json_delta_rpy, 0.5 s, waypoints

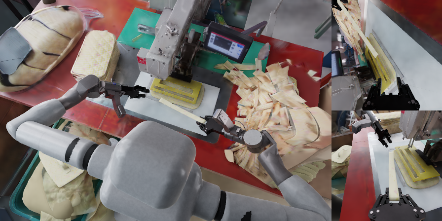R 326 -92 110, 21 83 -51, 97 -24 1, 21. L 394 216 55, 39 -75 -53, -33 42 -84, 39. Camera -20 -46 1050, 34 12 -93, 34 -94 0

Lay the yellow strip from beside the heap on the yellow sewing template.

{"right": {"position": {"x": 7.4, "y": -3.7, "z": 10.7}, "rotation": {"roll": -0.4, "pitch": 0.2, "yaw": 0.2}, "grip": 0.13}, "left": {"rotation": {"roll": 0.0, "pitch": -0.1, "yaw": -0.1}, "grip": 0.58}}
